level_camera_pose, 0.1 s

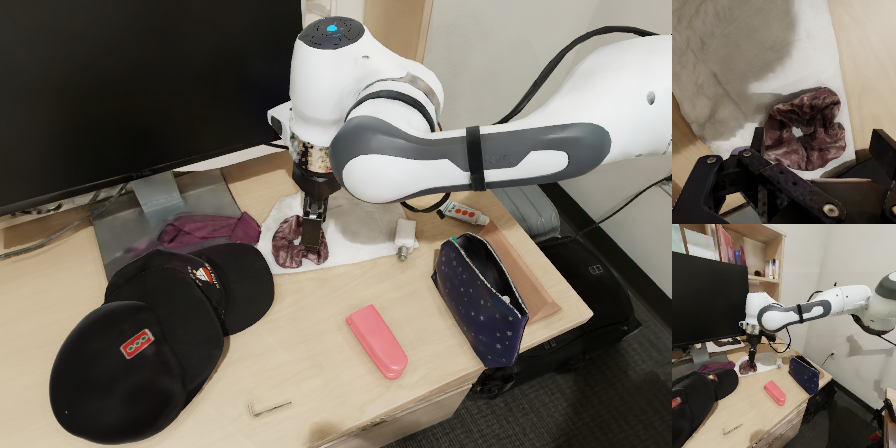R -35 617 469, -9 100 1, -10 0 -99, 88. Camera 686, 0 79 61, 100 0 0
R491654367491600501490500401088

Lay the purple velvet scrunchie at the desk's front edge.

R491665367483599502491500400088
